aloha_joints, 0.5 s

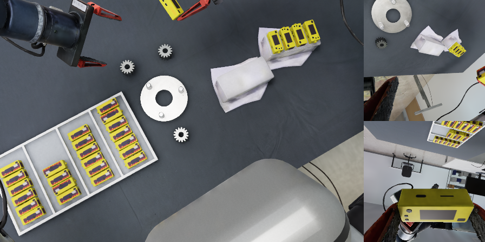R joints 41 130 -91 57 -51 99, 513 -165 338, 6 91 -42, -98 -3 -20, 60. L joints -51 169 -116 -39 73 -74, 509 -17 337, -20 -59 -78, 46 -76 45, 86. Camera 217 8 919, 15 -10 -98, -55 -84 0
[-0.882, 2.951, -2.031, -0.683, 1.279, -1.287, 0.99, 0.723, 2.271, -1.591, 1.000, -0.896, 1.719, 0.69]

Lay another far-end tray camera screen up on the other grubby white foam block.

[-0.927, 3.021, -2.098, -0.622, 1.377, -1.238, 1.00, 0.793, 2.266, -1.548, 0.835, -0.933, 1.916, 0.54]
